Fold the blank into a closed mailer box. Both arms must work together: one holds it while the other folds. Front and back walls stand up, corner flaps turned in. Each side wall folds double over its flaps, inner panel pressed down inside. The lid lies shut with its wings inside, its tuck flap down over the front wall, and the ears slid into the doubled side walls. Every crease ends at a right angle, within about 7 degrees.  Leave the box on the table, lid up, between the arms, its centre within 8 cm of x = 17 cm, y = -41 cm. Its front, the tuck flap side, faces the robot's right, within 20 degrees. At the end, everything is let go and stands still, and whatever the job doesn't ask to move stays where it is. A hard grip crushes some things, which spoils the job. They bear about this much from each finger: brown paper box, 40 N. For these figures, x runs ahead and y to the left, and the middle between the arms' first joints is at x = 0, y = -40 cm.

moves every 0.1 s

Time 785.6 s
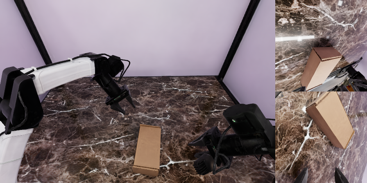C540 R545616309437573527456438565040 L491616354555581478583451525044

done
